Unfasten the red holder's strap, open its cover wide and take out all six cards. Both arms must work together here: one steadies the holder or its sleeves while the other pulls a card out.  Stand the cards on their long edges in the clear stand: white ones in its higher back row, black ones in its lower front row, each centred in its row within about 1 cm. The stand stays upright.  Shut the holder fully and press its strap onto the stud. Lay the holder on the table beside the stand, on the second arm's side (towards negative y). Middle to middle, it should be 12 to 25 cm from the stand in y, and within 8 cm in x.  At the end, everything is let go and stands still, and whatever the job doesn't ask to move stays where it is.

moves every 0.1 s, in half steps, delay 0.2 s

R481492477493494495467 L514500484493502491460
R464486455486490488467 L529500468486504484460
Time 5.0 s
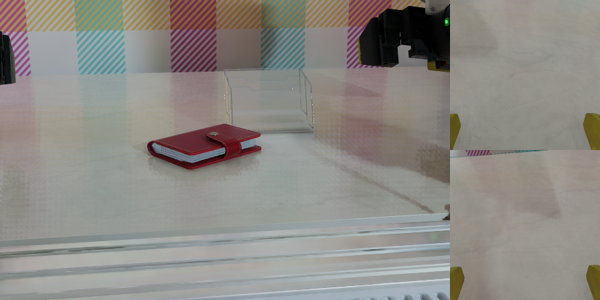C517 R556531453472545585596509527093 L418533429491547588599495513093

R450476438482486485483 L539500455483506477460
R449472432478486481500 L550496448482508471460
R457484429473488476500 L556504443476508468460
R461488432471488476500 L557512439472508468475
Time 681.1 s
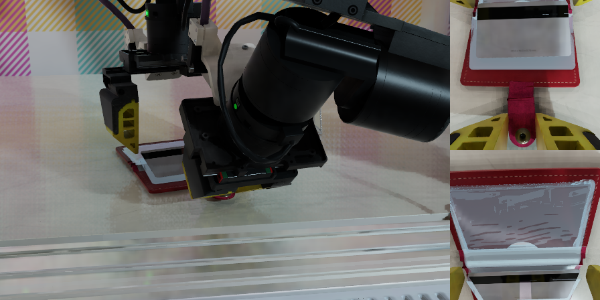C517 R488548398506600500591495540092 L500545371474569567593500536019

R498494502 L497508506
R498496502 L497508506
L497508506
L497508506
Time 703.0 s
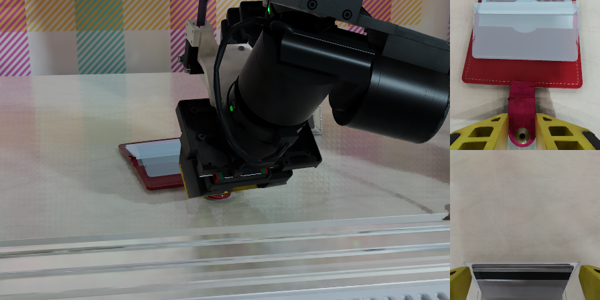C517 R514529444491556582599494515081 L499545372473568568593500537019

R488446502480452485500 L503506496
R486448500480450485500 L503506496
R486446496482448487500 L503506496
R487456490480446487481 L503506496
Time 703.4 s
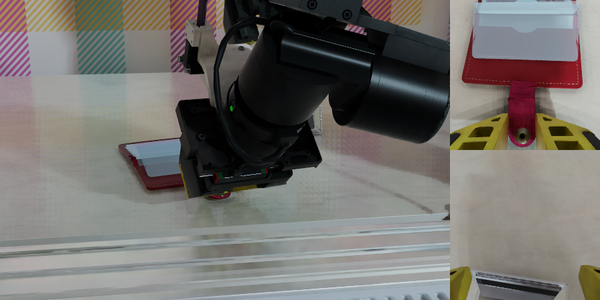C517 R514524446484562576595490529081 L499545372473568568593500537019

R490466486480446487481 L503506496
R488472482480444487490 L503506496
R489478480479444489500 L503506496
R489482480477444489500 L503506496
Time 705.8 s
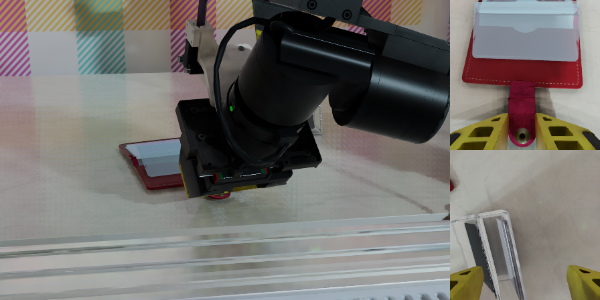C517 R511530443476597498500502600063 L499545372473568568593500537019

R503506464474476498500 L503506496
R503500464476480501500 L503506496
R505492464477486503500 L503506496
R505486466479492503500 L503506496
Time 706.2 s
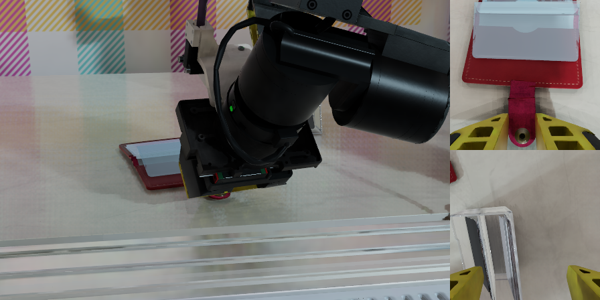C517 R511532443479598493492506600063 L499545372473568568593500537019

R504486468481494505500 L503506496
R502488468481494505500 L503506496
R502490470481494505500 L503506496
R502490470483496504500 L503506496
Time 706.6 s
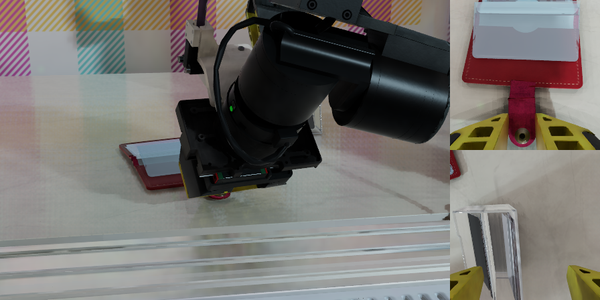C517 R511532442480598491489507599063 L499545372473568568593500537019

R504492474486498502500 L503506496
R505494480490500501500 L503504496
R504496488494500501500 L503506496
R503498496 L503506496
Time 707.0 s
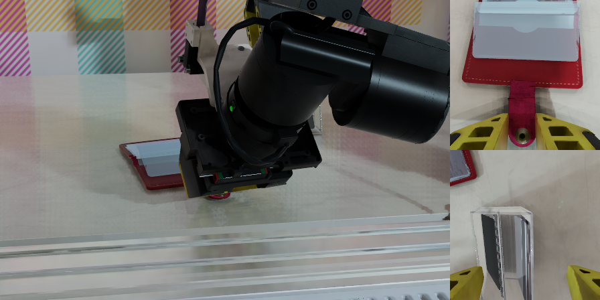C517 R511531439479596485487513598063 L499545372473568568593500537019

L503506496
L503506496
L503506496
L503506496
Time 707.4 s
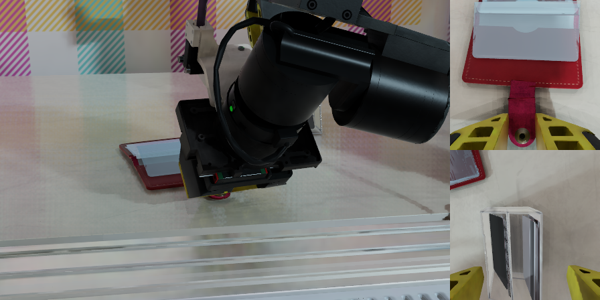C517 R511531438478596483487514598063 L499545372473568568593500537019

L503506496
R502512502496502499500 L503506496
R504524503492502499500 L503506496
R504536499490502499500 L503504496
R503542494488500498500 L503506496
R499534492490500499500 L503506496
R499532492492498499500 L503506496
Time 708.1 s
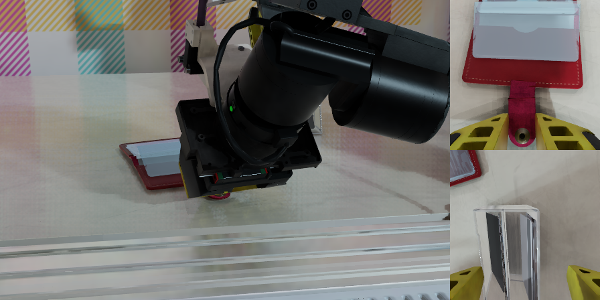C517 R512533438478596480488517598063 L499545372473568568593500537019

R499532492494500499500 L503506496
R499532492494500499500 L503506496
R499532492 L505504497
R499534494 L503506496
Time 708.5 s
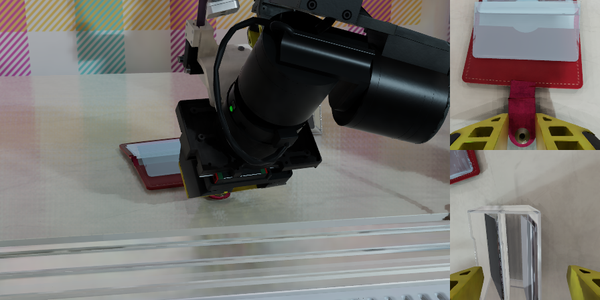C517 R512537437479595477488521597063 L499545372473568568593500537019

R499534494 L503506496
R497532495 L503504496
R496524499 L503506496
R496520501 L503506496
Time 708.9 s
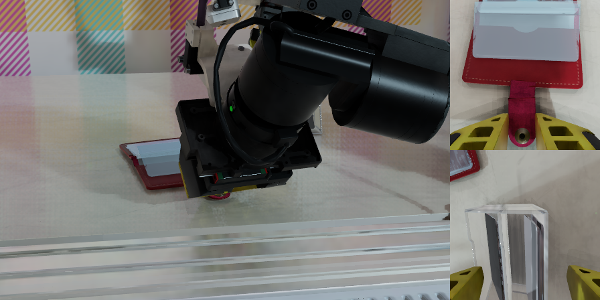C517 R513539436480595475488523597063 L499545372473568568593500537019

R496518499 L503506496
R496518497 L503506496
R496518497 L503506496
R496514497 L503506496
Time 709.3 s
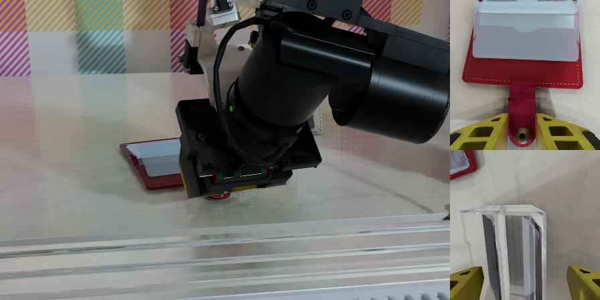C517 R512540437479595476488522597063 L499545372473568568593500537019

R496508499 L503504496
R498504500 L503504496
L505506495
L503506496
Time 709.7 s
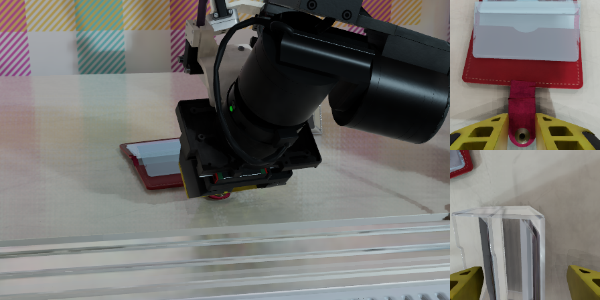C517 R512542437479595476488522597063 L499545372473568568593500537019

L503506496
R501506494 L505504497
R501510492 L503504496
R501512494 L503504496
R500508500 L503506496
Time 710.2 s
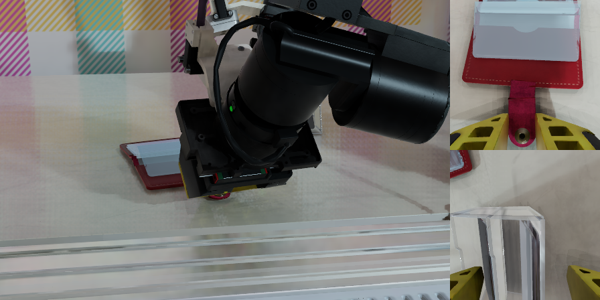C517 R513543436480595475488523597063 L499545372473568568593500537019

R497502504 L503506496
R497502504 L503506496
R499502508 L503504496
R498500512 L503504496
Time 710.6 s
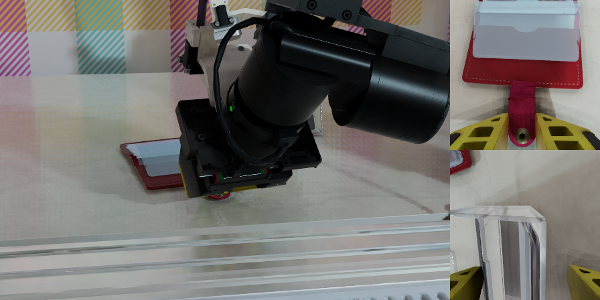C517 R513544435479594474488524596063 L499545372473568568593500537019

R498496514 L503504496
R496494516 L503506496
R496492516 L503504496
R496490518 L503504494
R498488518 L503504496
R498486518 L503506496
R500486514 L505504495
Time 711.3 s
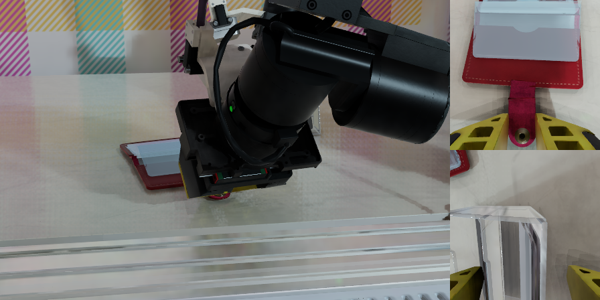C517 R512544436479594475488523597063 L499545372473568568593500537019

R503486510 L503504494
R505488509 L503504496
R505488509 L503504496
R505488507 L503504496
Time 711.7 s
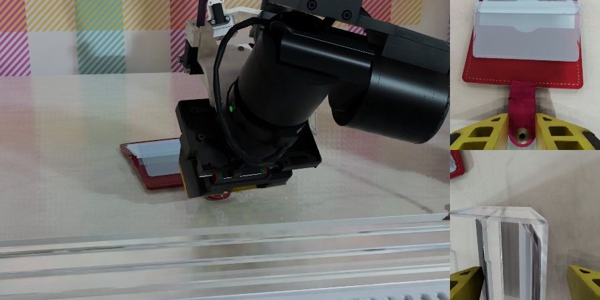C517 R511544437478594475488523597063 L499545372473568568593500537019

R505488507 L503504496
R505488505 L505504497
R508492503 L503504496
R508496501 L503504496
